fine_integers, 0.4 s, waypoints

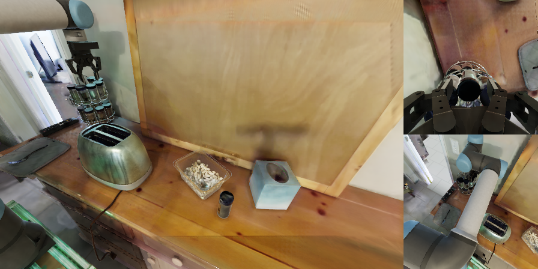R 533 239 280, 0 0 -100, -98 19 0, 51. Camera 53 -570 533, 75 33 -57, 44 -90 5
53330,23928,27954,-20037,24172,-17,5089

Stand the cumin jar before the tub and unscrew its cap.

53558,24015,24649,-20044,24207,22,5082
